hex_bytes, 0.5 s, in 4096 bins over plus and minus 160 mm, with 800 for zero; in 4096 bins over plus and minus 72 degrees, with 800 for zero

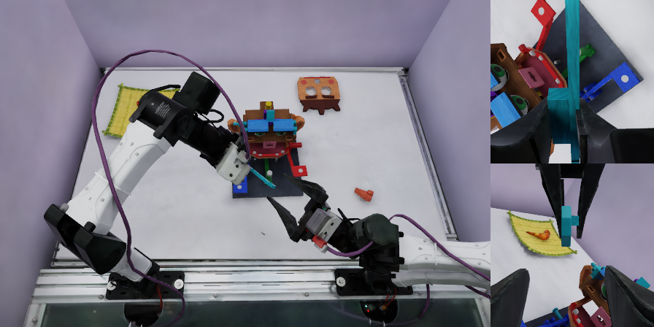R 80 652 301, -83 -29 48, 56 -53 64, 55. L -3 663 386, 72 68 -10, -55 49 -68, 17. Camera 954, 1 87 49, 100 -1 0

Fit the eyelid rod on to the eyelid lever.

82798266D8407F48150013EB5894799576844BFFFF
